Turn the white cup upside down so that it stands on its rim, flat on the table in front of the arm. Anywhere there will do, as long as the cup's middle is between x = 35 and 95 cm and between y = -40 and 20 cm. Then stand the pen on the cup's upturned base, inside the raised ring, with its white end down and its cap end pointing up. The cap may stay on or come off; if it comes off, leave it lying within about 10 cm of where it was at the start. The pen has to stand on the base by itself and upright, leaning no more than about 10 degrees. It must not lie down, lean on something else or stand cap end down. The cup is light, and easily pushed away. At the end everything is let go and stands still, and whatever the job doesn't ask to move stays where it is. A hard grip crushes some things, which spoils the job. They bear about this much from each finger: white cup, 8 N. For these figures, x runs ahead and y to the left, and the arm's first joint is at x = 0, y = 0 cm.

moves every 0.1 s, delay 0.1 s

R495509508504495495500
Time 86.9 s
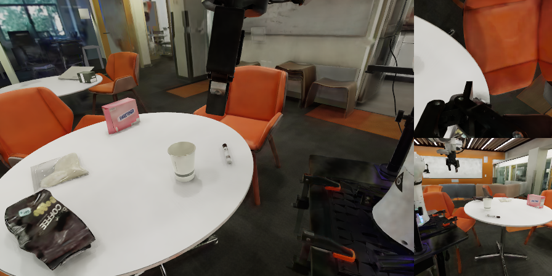C529 R503532318481597486489483402089e633446326

R490519516508489491500
R485527523512485486500
R481532527514482483500
R478533529514481482500
R477533529514481482500
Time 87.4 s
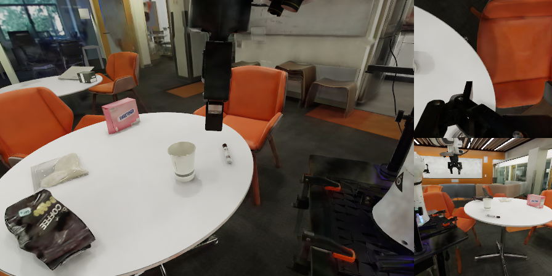C529 R501539324493600496501496400089e622444326

R477532528514481482500
R477530528515481482500
R478530528515481482500
R478529528514481482500
R478529529514481482500
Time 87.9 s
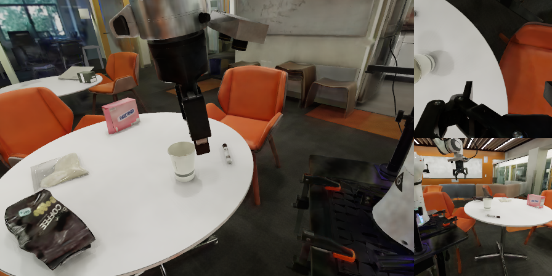C529 R495552334512598515524512404089e599443328

R478530529514481482500
R478530529514481482500
R478530528514481482500
R479530528514481482500
R479530527514482482500
